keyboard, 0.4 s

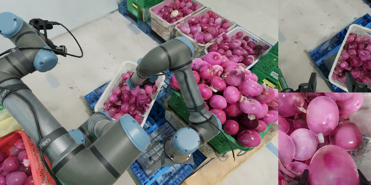R 71 1195 736, 19 98 -9, 98 -18 12, 70. L -395 586 554, 0 89 46, 100 -1 2, 50. Camera 1496, -1 87 50, 100 1 0

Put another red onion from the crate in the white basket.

R> d3 f21 s1 x41 L> x1
